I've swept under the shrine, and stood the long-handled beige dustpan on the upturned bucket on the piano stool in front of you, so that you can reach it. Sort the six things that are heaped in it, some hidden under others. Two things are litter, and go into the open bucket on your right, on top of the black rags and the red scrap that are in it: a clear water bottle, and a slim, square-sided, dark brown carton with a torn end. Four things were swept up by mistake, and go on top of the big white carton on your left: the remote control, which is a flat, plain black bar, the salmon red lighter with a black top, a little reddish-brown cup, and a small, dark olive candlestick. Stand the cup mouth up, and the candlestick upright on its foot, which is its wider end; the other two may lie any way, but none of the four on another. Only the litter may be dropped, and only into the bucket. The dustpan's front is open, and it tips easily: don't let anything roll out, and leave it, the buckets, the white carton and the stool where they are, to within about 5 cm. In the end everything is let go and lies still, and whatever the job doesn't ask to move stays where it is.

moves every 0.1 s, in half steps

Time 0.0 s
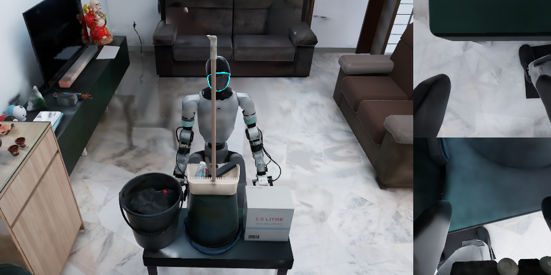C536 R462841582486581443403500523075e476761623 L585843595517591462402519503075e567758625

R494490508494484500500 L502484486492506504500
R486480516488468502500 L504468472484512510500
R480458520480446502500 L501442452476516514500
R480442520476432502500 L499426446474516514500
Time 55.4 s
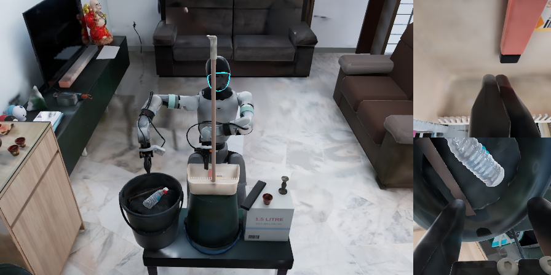C536 R434768555506591459514458410051e440707614 L501773569496586450600500490000e549722588

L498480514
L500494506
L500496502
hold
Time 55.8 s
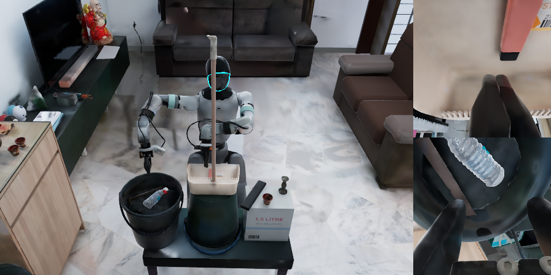C536 R434768555506591459514458410051e440707614 L501771570495587451600500490000e549721588

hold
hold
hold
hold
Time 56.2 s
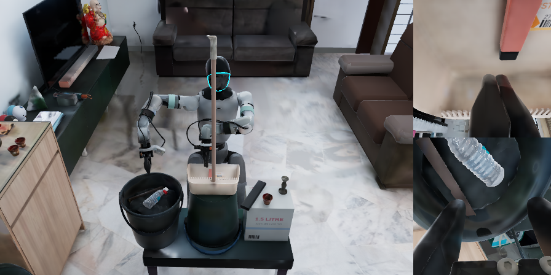C536 R434768555506591459514458410051e440707614 L501771570496587451600500491000e549721588

hold
L510502508498498500540
L520506518498496498540
L530512528498496498538
L532514530498496500519
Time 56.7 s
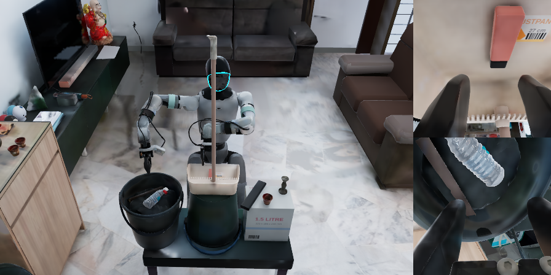C536 R434768555506591459514458410051e440707614 L505772573498587452600499494046e551722588

L528518528498496500506e508494498
L522520526e500490498
L514516516
L506514510
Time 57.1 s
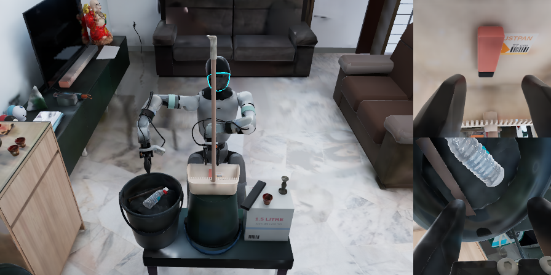C536 R434768555506591459514458410051e440707614 L508774577499586450600499495050e552721588

L502506502
L500504502
L500504502
L500504502
hold
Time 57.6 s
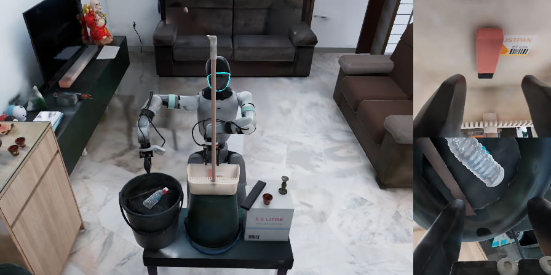C536 R434768555506591459514458410051e440707614 L508775577499586450600499495050e552721588

hold
hold
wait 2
L498512496500498502500
L498522494
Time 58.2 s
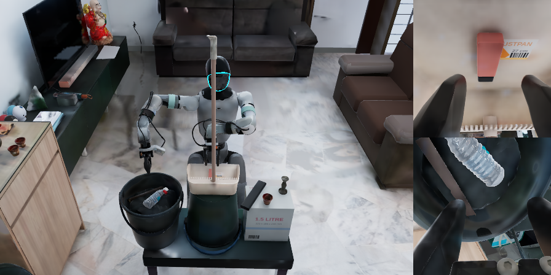C536 R434768555506591459514458410051e440707614 L509777577499587451600499496050e552722588

L498526490
L498526488
L496528486
L498528486498502502500e492504502
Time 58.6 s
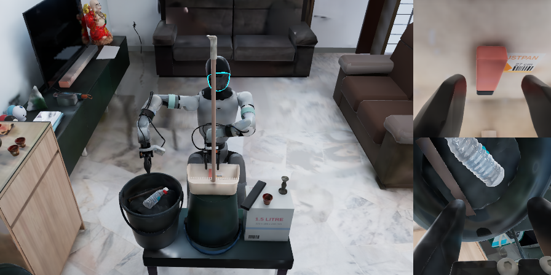C536 R434768555506591459514458410051e440707614 L508782576498587451600500497050e551725588

L498526484e492504502
L500526488
L500518492
L500508496500500498460
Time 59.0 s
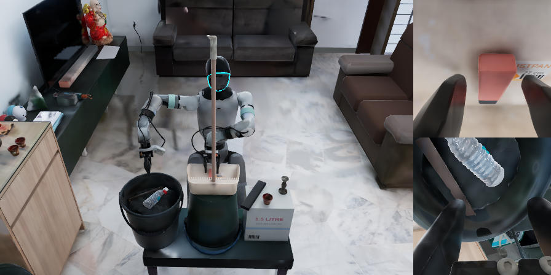C536 R434768555506591459514458410051e440707614 L508785574497587450600501496042e550726589

L500502498500500498460
L500502500500500498465
L500502500500500498476
L500502500500500498476
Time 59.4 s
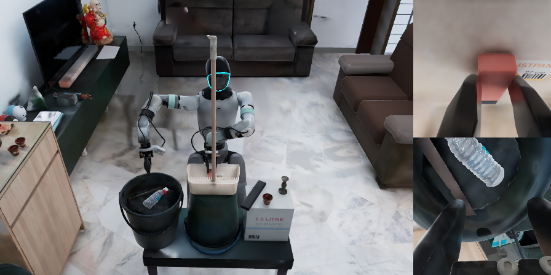C536 R434768555506591459514458410051e440707614 L508785573497587450600501496025e550726589

L502502500500500498476
L502486502
L502470502
L500446502
